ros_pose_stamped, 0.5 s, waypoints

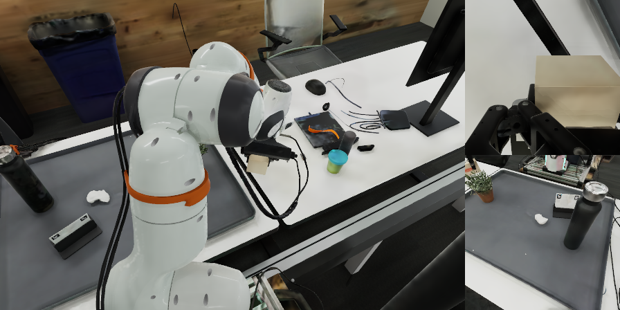R 403 -406 84, 8 8 -99, 57 81 11, 71. Camera -203 -9 892, 61 -30 -73, -44 -90 0
pose: {position: {x: 0.4033, y: -0.4063, z: 0.0839}, orientation: {x: 0.302, y: 0.952, z: 0.048, w: 0.025}}
gripper: {position: 0.0710}

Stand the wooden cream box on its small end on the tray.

pose: {position: {x: 0.3631, y: -0.2854, z: 0.1434}, orientation: {x: 0.509, y: 0.809, z: 0.284, w: -0.070}}
gripper: {position: 0.0306}
